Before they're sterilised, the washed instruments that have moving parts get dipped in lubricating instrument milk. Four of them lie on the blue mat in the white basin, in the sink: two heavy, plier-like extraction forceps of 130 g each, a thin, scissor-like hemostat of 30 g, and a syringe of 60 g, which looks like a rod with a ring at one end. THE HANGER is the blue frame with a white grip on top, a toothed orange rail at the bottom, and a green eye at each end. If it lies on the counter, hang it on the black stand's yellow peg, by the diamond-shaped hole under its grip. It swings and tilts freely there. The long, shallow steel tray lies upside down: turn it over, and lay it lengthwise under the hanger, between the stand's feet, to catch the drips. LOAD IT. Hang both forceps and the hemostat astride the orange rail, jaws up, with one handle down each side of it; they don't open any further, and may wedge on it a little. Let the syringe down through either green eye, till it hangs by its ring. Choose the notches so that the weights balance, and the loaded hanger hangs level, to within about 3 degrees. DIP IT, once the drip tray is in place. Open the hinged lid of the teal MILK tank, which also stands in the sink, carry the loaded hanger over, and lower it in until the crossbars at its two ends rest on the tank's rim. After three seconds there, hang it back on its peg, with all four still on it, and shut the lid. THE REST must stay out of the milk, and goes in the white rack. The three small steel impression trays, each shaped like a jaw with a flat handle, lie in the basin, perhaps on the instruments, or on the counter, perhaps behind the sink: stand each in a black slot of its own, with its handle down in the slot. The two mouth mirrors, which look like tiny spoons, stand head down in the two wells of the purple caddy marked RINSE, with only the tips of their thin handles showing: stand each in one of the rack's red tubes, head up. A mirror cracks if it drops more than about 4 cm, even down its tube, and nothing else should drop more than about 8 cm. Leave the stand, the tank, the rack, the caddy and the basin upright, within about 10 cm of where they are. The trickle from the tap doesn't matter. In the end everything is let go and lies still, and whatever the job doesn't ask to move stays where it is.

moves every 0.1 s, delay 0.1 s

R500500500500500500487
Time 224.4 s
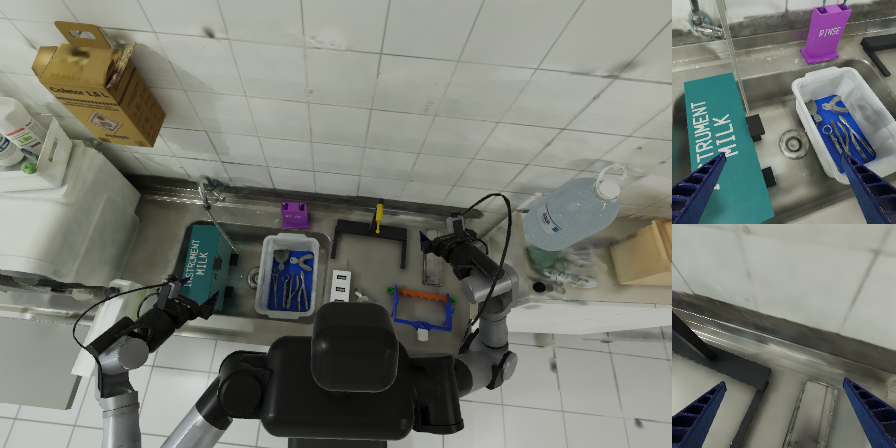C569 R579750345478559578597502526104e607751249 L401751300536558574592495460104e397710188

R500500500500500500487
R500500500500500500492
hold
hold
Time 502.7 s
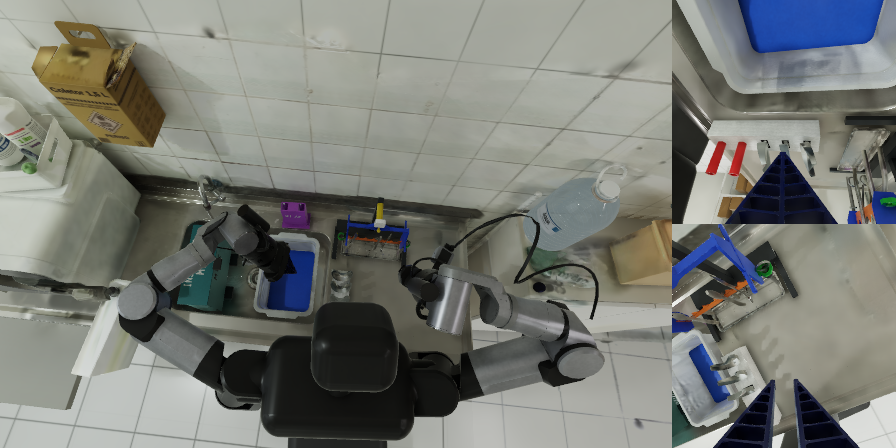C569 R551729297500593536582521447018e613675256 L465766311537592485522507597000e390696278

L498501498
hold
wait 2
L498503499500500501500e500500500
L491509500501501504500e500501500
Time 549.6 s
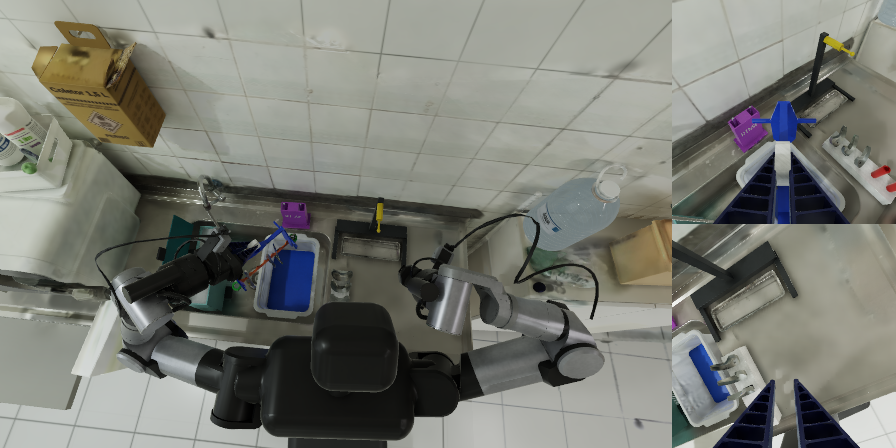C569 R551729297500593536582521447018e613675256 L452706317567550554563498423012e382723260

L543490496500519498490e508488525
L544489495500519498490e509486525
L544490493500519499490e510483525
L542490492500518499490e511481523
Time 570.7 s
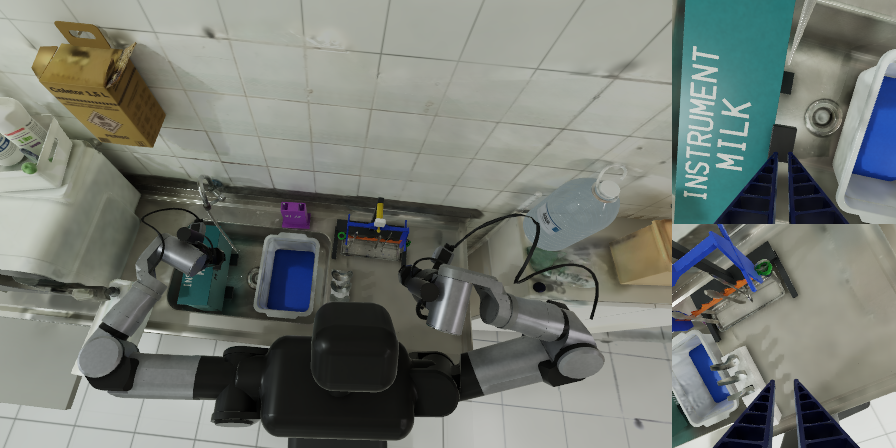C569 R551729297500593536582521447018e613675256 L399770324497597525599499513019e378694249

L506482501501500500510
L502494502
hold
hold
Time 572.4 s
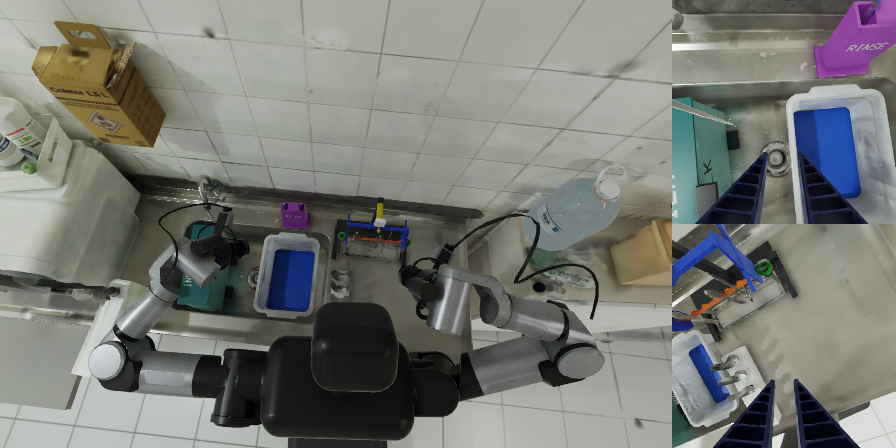C569 R551729297500593536582521447018e613675256 L426760341521581555597490478029e378712251

L540500553524514493500e509542515
L549498549524515495500e513542520
L554495541522516497500e516537522
L549494529518514498500e515528520
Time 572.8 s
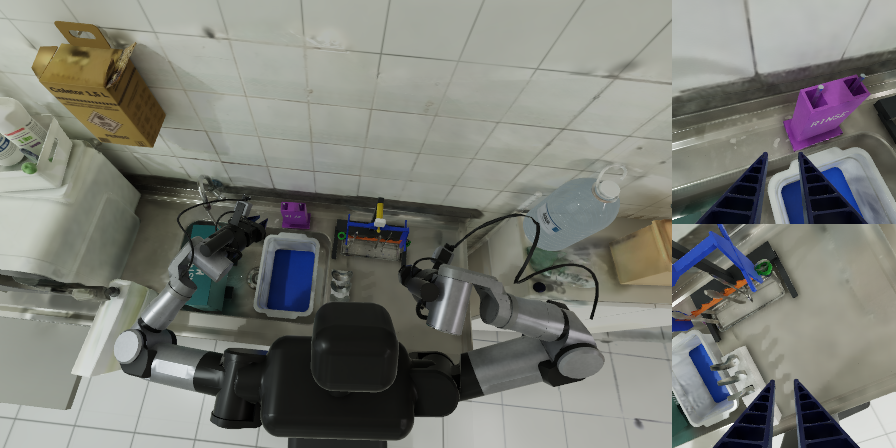C569 R551729297500593536582521447018e613675256 L445759362540556572589496454029e381726257

L532495517512508499500e510516513
L513498507505503500500e505506505
L503499502
hold
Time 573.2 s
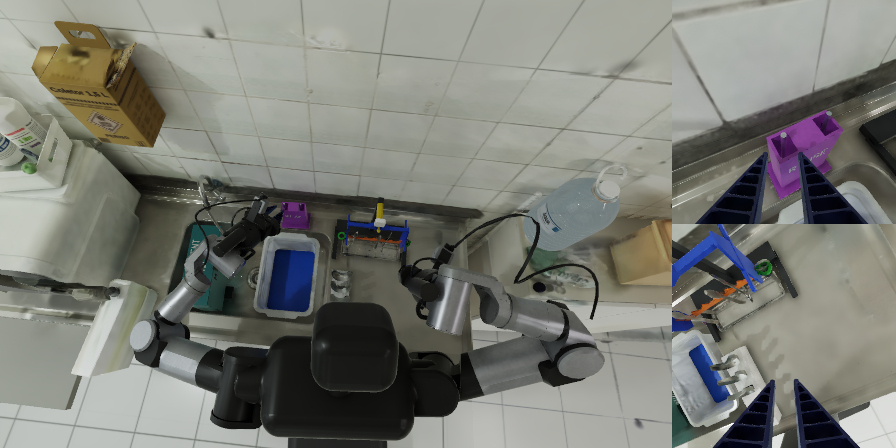C569 R551729297500593536582521447018e613675256 L453757366546548575585500448029e385732262

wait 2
L502502502500500500495
L503504505500500500495
L503504506
L502503505
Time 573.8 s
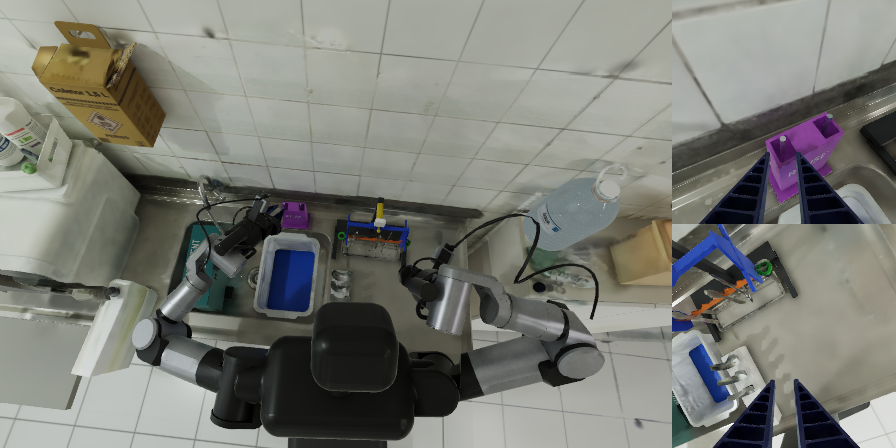C569 R551729297500593536582521447018e613675256 L454758368546548575585500448025e386733263

L502503504
L503503504
L502503504
L502502504
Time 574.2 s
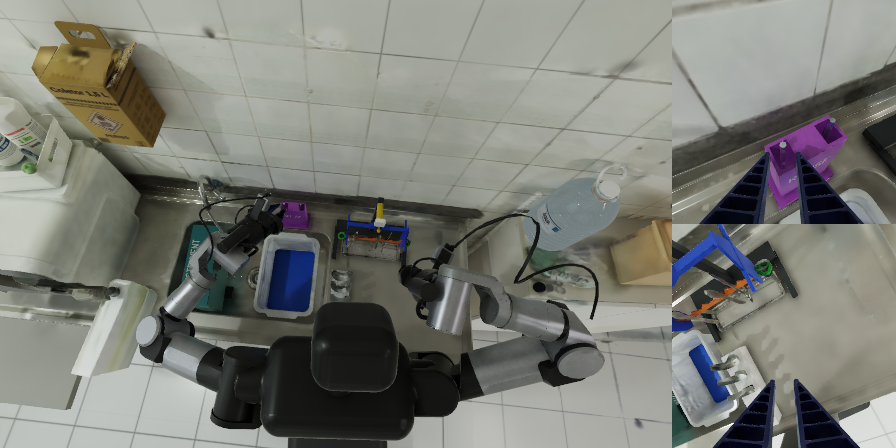C569 R551729297500593536582521447018e613675256 L455760369546548575585500448025e387734264

L502502504
L502501503
L501502502
L501502503
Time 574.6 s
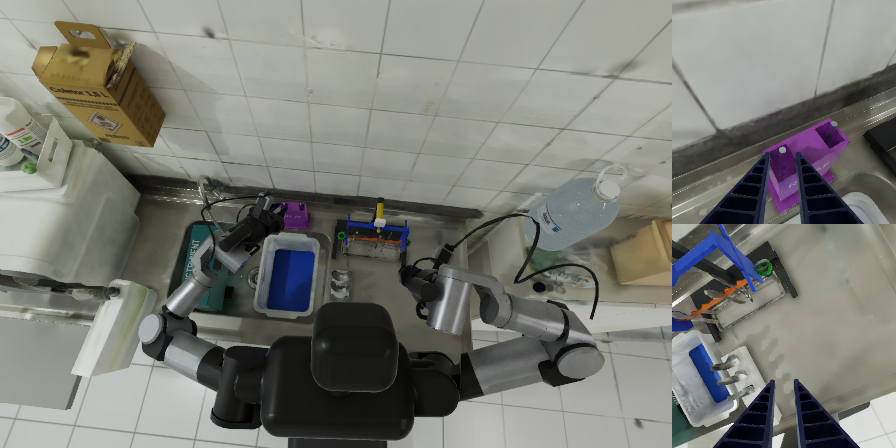C569 R551729297500593536582521447018e613675256 L456760370546548575585500448025e388735265

L501502503
L501501503
L501501502
L501501502
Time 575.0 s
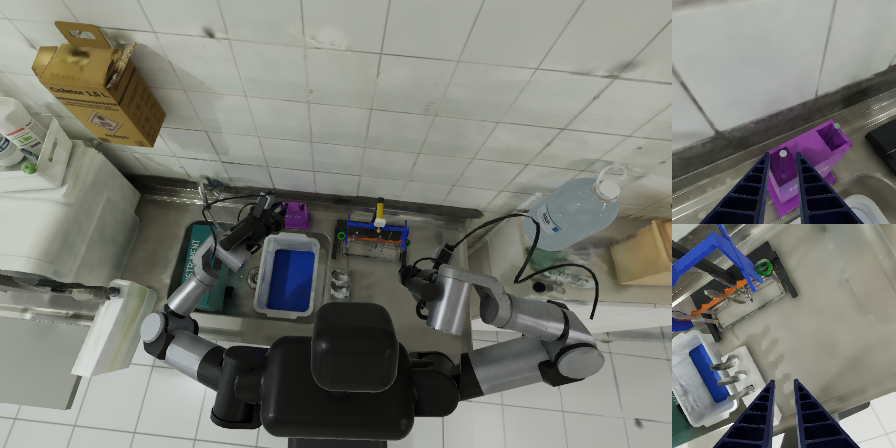C569 R551729297500593536582521447018e613675256 L456761371546548575585500448025e388736266

L502502503
L502502503
L501501503
L500501502
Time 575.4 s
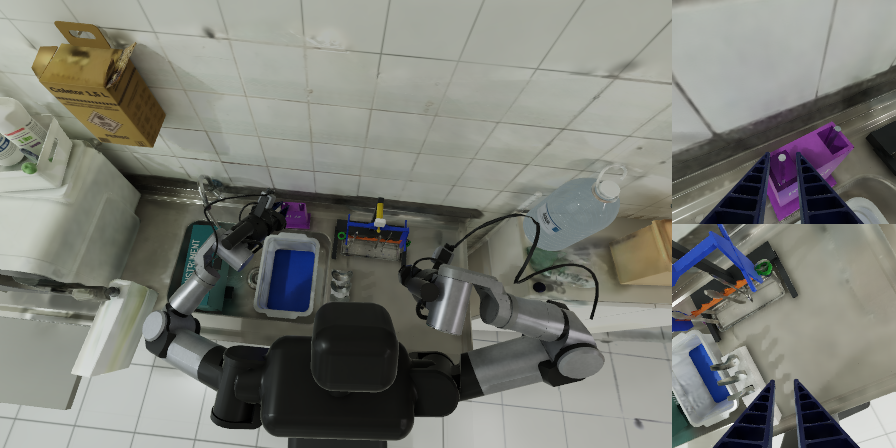C569 R551729297500593536582521447018e613675256 L457762372546548575585500448025e389736267

L501500501500500500475
L501500500500500500475
L500500501500500500488
L500500500500500500494
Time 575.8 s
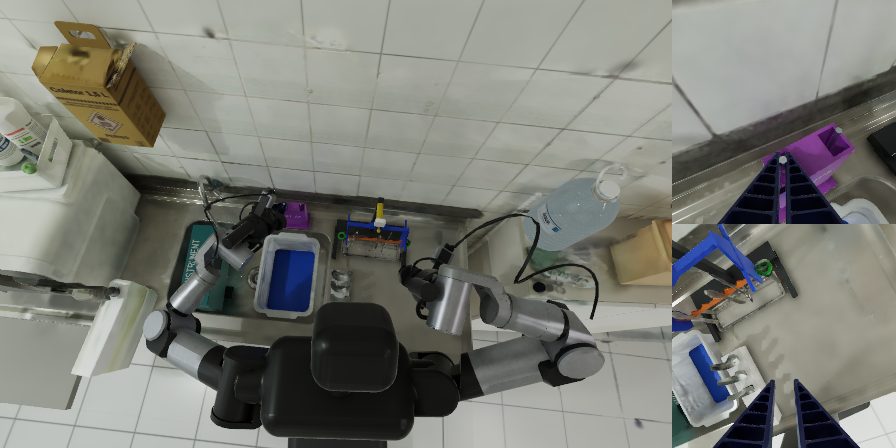C569 R551729297500593536582521447018e613675256 L457762372546548575585500448007e389736268

L500500500500500500494
L500500500500500500494
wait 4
L500482500
L500464500
L501451501
L501453501
